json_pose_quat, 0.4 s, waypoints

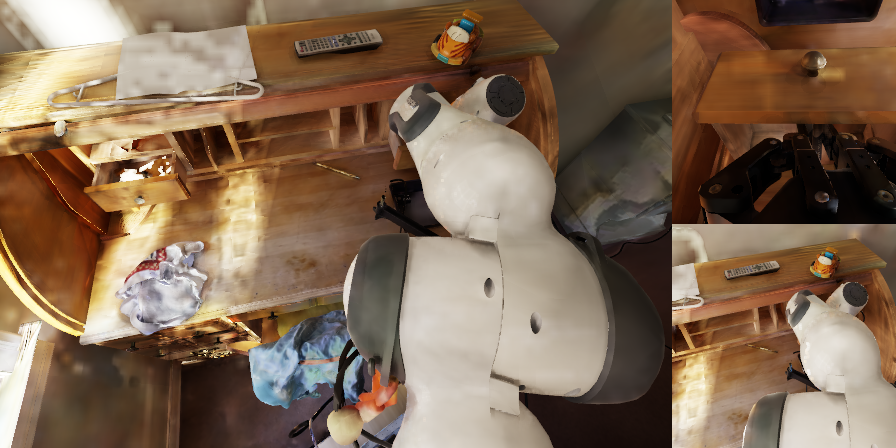R 551 556 415, 29 49 -83, -90 44 -6, 19. Camera 3 179 1026, 26 42 -87, 85 -53 0
{"arm": {"position": [0.551, 0.556, 0.415], "rotation": [0.264, -0.514, 0.805, 0.133], "gripper": 0.019}}

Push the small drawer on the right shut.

{"arm": {"position": [0.541, 0.546, 0.413], "rotation": [0.269, -0.516, 0.802, 0.133], "gripper": 0.000}}
